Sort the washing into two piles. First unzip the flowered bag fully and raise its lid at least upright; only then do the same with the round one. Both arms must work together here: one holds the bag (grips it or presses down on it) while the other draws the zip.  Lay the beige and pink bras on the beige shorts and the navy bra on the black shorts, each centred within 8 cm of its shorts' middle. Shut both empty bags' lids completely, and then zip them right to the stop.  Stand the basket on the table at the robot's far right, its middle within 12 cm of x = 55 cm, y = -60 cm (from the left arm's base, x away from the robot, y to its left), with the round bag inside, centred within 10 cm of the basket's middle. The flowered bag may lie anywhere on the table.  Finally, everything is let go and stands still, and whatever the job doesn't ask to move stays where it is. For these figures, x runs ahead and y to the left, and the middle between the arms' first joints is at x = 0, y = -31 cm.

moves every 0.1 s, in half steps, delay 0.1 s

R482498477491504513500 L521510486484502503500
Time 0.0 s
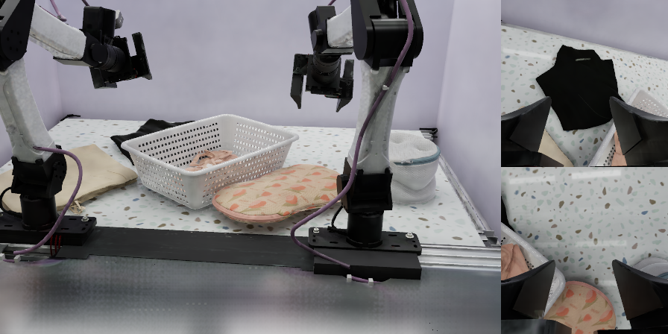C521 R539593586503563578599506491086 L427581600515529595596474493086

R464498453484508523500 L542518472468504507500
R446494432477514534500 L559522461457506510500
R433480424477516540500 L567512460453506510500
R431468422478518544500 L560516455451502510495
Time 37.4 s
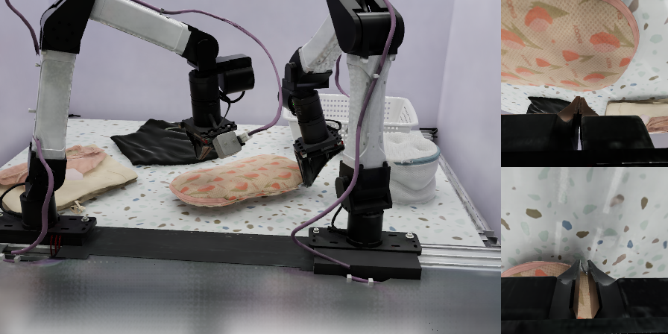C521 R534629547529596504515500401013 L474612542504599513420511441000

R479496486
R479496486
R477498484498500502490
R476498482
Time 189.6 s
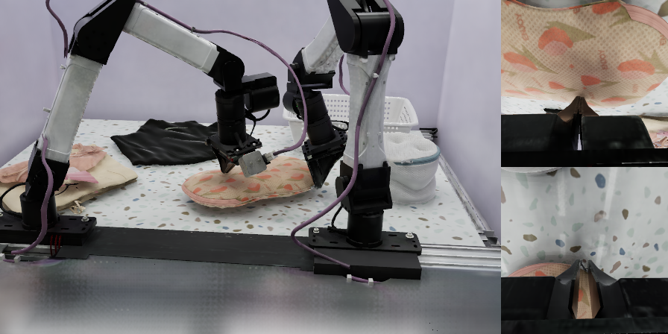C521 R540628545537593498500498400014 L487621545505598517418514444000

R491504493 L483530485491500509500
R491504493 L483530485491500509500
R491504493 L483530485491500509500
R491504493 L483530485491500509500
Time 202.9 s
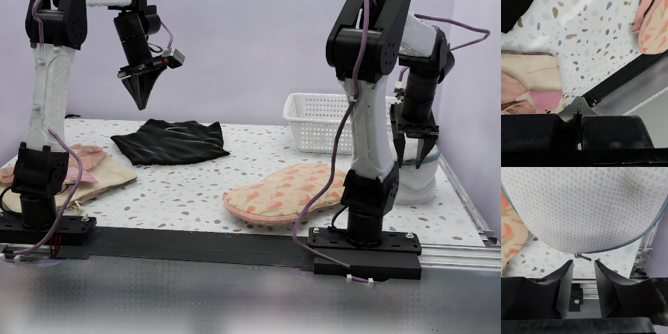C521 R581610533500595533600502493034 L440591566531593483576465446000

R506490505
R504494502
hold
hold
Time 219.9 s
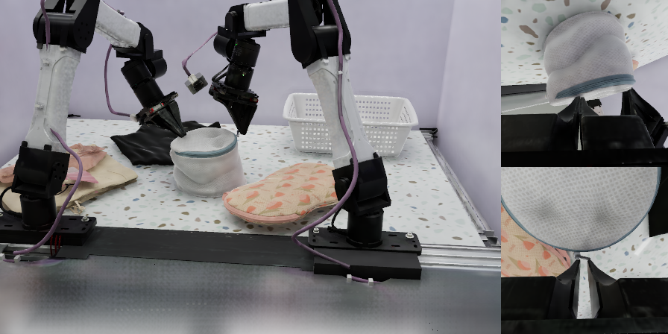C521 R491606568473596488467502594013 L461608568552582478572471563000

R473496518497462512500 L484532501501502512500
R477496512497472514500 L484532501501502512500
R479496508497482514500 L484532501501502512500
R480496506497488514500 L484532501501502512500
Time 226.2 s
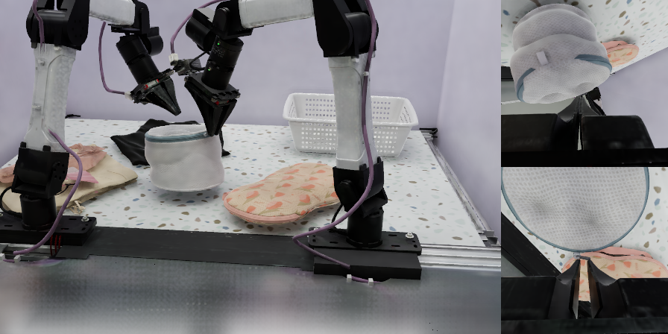C521 R476598544466592518565509575013 L458594565550583477574473562000

R552506499504584474490 L500506502
R551504504504584474490 L500506502
R549504510504584472490 L500506502
R548508516505584469490 L500504500
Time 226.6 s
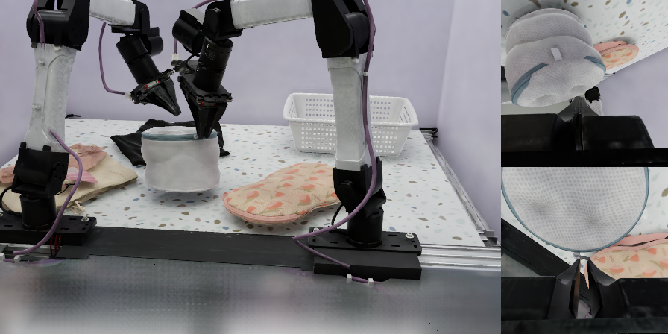C521 R471597540471593524583512554013 L458595565550583477574473562000

R548512520503584468490
R552516520503582466490
R554514523505582465490
R555512527507582465490
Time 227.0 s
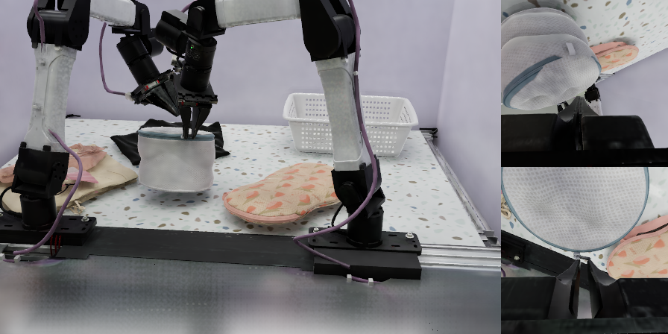C521 R465598538478594526595514528013 L458595565550583477574473562000

R555510529507582465490
R555510533507580463490
R559510537507580463490
R562510539509578461490
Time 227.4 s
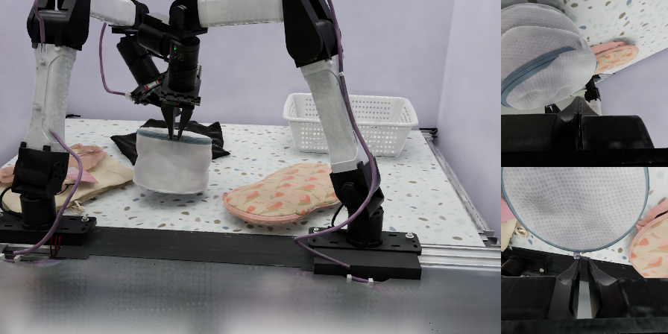C521 R459598537486595527599514499013 L458595565550583477574473562000

R566510540508578459490
R566508542508576459490
R570516546509574461490
R578524545509570461490
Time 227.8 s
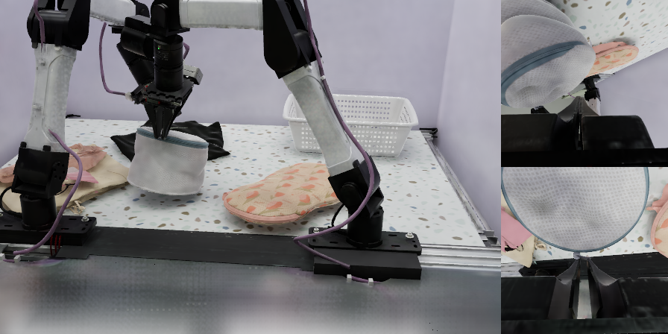C521 R453598538493597525595514473013 L458595565550583477574473562000

R588524543510556459490
R594526542510542459490
R597534536508532455490
R599538534506526453490
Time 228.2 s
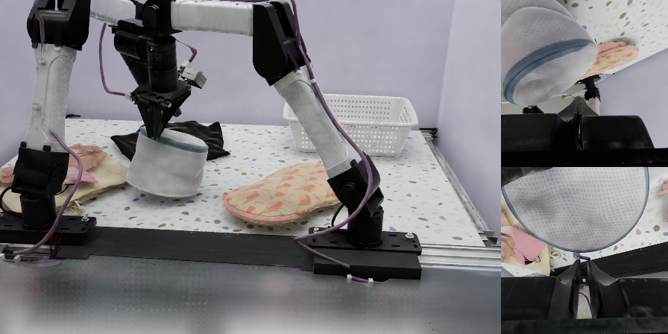C521 R450599540498597525587514452013 L458595565550583477574473562000

R599544532506522451490
R601550531504520451490
R603554531504518449490
R605550533504518449490
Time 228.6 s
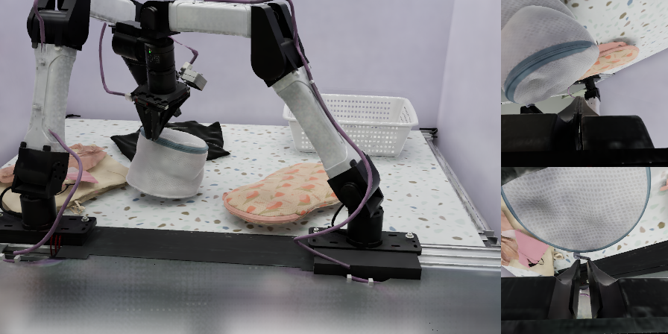C521 R449600540498597525584515448013 L458595565550583477574473562000

R605548533504516449490
R607544533504514451490
R607538533504514451490
R607534533504514453490
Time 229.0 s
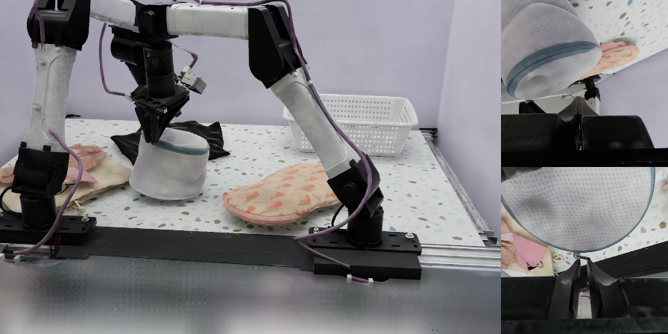C521 R449602541500597524583514446013 L458595565550583477574473562000

R607534533506514453490
R601532527504512453490
R594526524504510457490
R578514515505506463490
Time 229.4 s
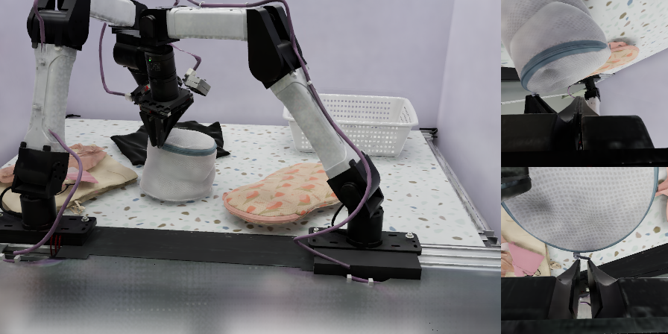C521 R453605543507597524582508443013 L458595565550583477574473562000

R557500505506500473490
R542496498504498480490
R534496497505496484490
R530496495503496486490
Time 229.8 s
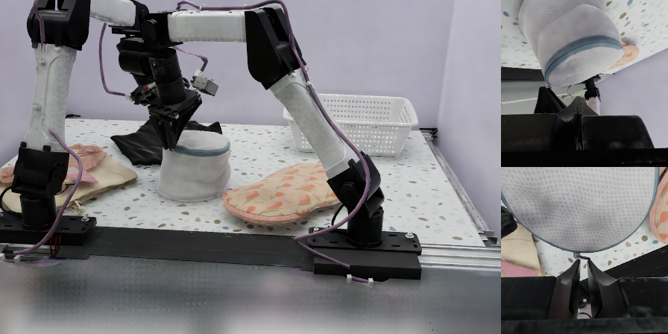C521 R458606545515596525580503441013 L458595565550583477574473562000

R524496494501496488490
R522496494499498490490
R517496492497498492490
R509496493
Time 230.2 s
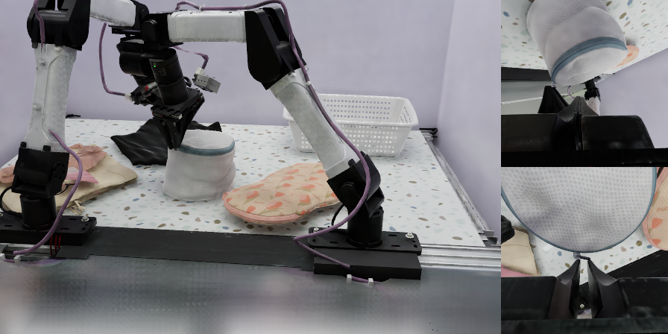C521 R460606546520594527581500441013 L458595565550583477574473562000

R503498492
R501498492
R499498492
R499498492
R499498492
R499498492
R499498494
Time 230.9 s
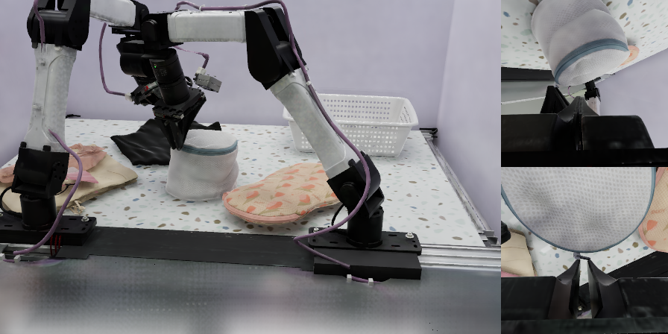C521 R462606545521594527581499441013 L458595565550584477574473562000

R497498494
R495498494
R494498495
R494500497
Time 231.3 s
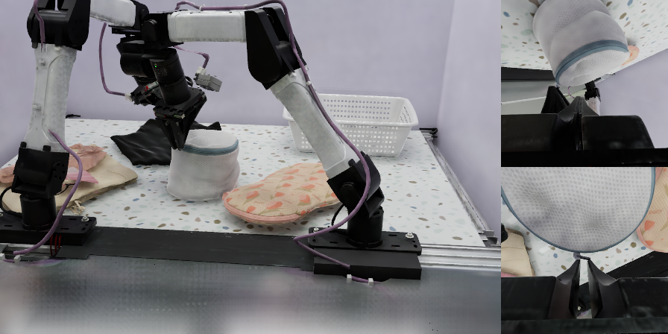C521 R462606545522594527581498442013 L458595565550584477574473562000

R494500499
R494498499 L510522501
R494498499 L518540502
R494498499 L522548504
R494498499 L527548508
R494498501 L525546512
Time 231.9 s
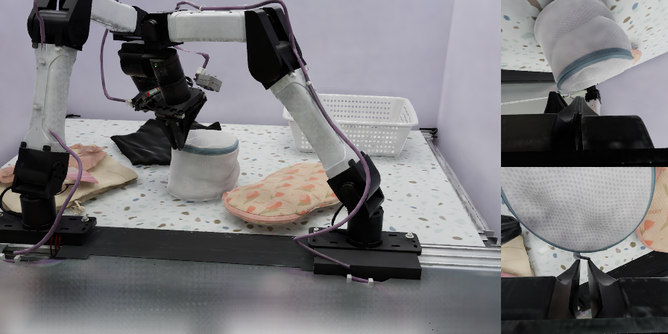C521 R462606545522594527581497442013 L459599564550584476573474563000

R494498501 L521546512
R496498500 L519546510
R494498501 L517540509
R494498501 L511538507
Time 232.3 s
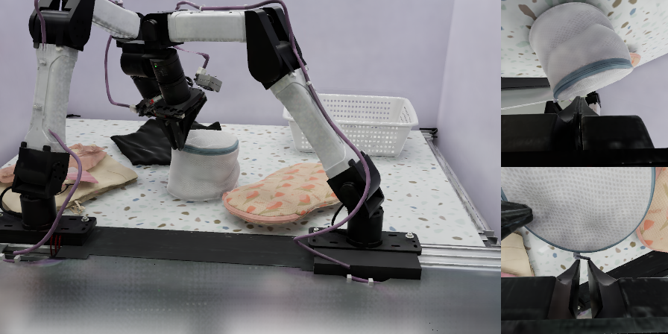C521 R462606545522594526581497442013 L461603565550584478573472562000

R494498501 L506536505498502504500
R496498502 L503536506499502506500
R496500502 L501538506497502508500
R496500504 L500536504497502506500
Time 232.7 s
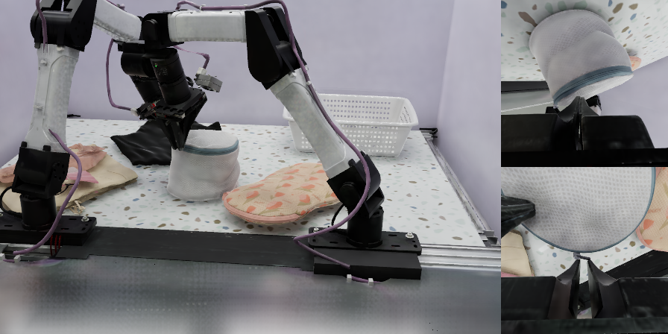C521 R462606545522594526581497442013 L461605565550584479573472562000

R496500504 L502532502496502504500
R496500504 L502530502496502504500
R496500504 L502530502496502504500
R496500504 L502530502496502504500
R496500504 L502530502496502504500
R496500504 L502530502
R496498504 L500528502
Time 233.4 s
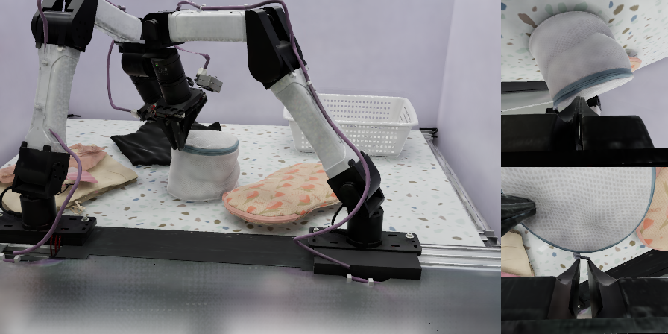C521 R462606545522594525581497441013 L462606565550584478573473562000

R494500503 L498526502499502506500
R494500503 L496526502501502508500
R494500503 L496526502501502508500
R494500503 L496526502501502508500
R494500503 L496526502501502508500
R494498503 L496526502501502508500
R494500503 L496526502501502508500
R494500503 L496526502501502508500
R494498503 L496526502501502508500
R496500502 L496526502501502508500
R504500498504484502505 L490530503501502510505
R514500495504468502500 L486534503503500510500
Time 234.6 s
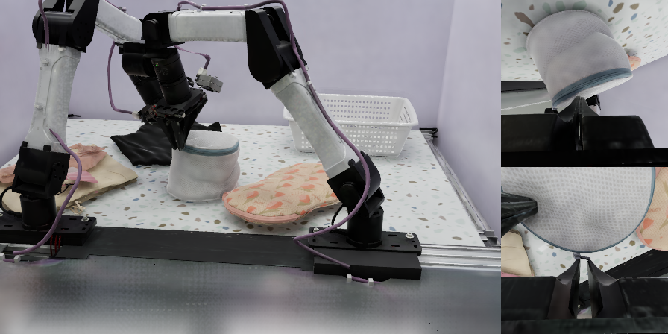C521 R462606545522594525581497441014 L462606565551583477573473563000

R523500490502454502500 L486532503503500510500
R525498492502446502500 L484532505503500512500
R528498494500442502500 L482532506503502514500
R530498497500440500500 L482532506503502514500
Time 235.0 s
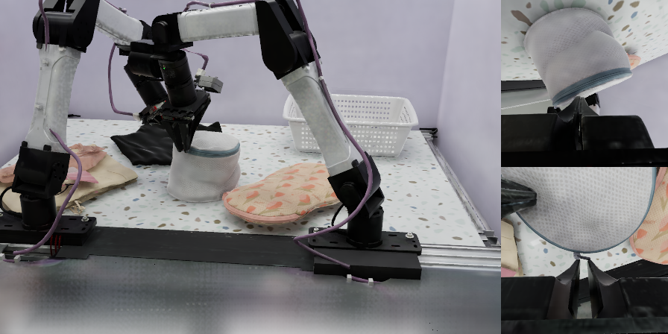C521 R465607543515594530591499458014 L463606565552582476572472563000

R530498499500440500500 L482532506503502514500
R532498501500440500500 L482532506503502514500
R535498505500440500500 L482532506503502514500
R537498507500440500500 L482532506503502514500
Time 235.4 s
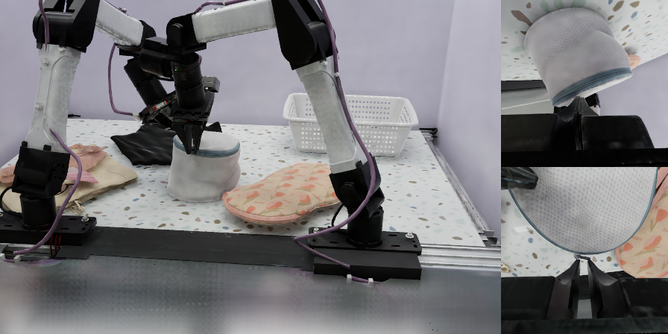C521 R469607541508594533598499481014 L463606565552582476572472563000

R535498509500440500500 L482532506503502514500
R535498509500440500500 L482532506503502514500
R535498511500440500500 L482532506503502514500
R535498513500440500500 L482532506503502514500
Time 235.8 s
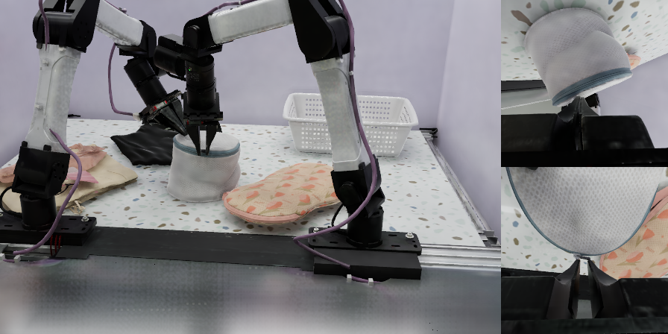C521 R474607540499594533600499508014 L463606565552582476572472563000

R534498517500438502500 L482532506503502514500
R534498517500438502500 L482532506503502514500
R532498521502440502500 L482532506503502514500
R530496523502440504500 L482532506503502514500
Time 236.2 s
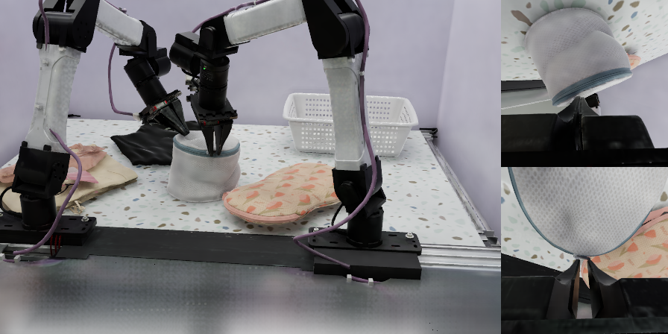C521 R479608541489595529592499539014 L463606565552582476572472563000

R528496526504440504500 L482532506503502514500
R529496528504440504500 L482532506503502514500
R527496530505440506500 L482532506503502514500
R525496532505440506500 L482532506503502514500
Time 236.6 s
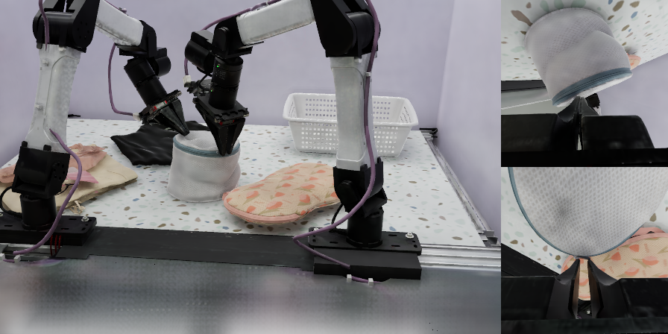C521 R484608543482595524578500562014 L463606565552582476572472563000

R521496534505440506500 L482532506503502514500
R519496536505440508500 L482532506503502514500
R517496539505440508500 L482532506503502514500
R516496541505440508500 L482532506503502514500
